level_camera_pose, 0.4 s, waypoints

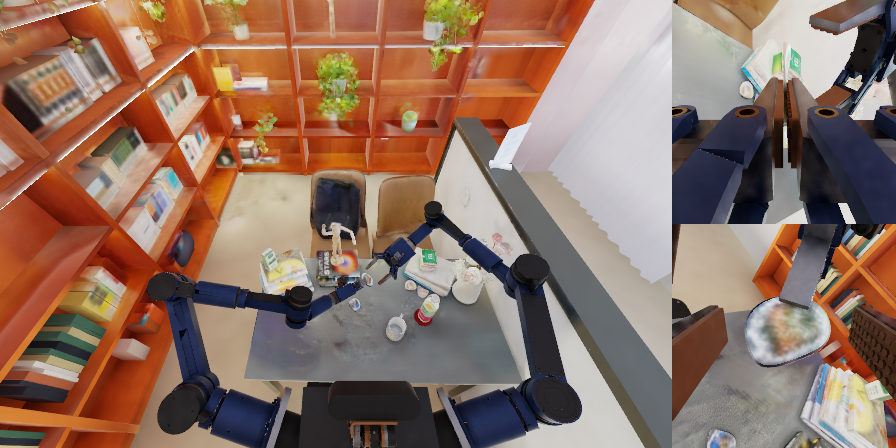R 129 884 508, -76 36 -54, -64 -53 56, 68. L 88 887 482, 65 47 60, 61 -79 -5, 2. Camera 1256, -1 75 66, 100 2 0
R532721377424536446436447556068 L522722370565547560561421495002

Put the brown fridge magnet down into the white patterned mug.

R543710378423536446436447556069 L522722370565547560561421495000
